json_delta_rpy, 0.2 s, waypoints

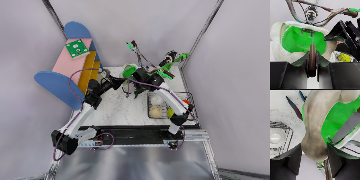R 303 -43 325, 47 33 -82, 73 38 57, 56. L 309 80 369, 63 -77 9, -76 -60 24, 13. Camera -137 -7 960, 52 0 -85, -1 -100 0

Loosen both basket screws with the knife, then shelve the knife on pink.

{"right": {"position": {"x": -0.3, "y": 0.2, "z": 0.1}, "rotation": {"roll": 0.0, "pitch": -0.1, "yaw": 0.0}, "grip": 0.18}, "left": {"position": {"x": 4.1, "y": 2.4, "z": -2.6}, "rotation": {"roll": -9.3, "pitch": 14.1, "yaw": 1.9}, "grip": 0.00}}
